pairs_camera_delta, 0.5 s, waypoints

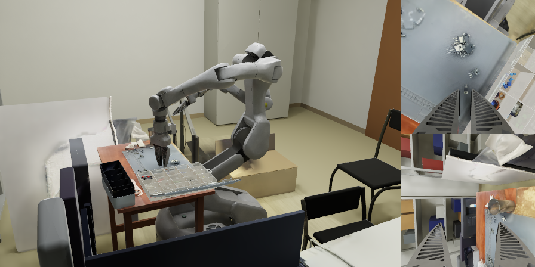R -185 -171 2127, -87 46 -18, 34 82 46, 119. L -195 158 1825, 0 94 34, 81 20 -55, 23. Camera 809, 0 -94 -34

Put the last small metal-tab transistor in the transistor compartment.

L: position x=+2 y=+23 z=+7 rotation rx=-0.4 ry=+0.0 rz=+0.1 grip=+1
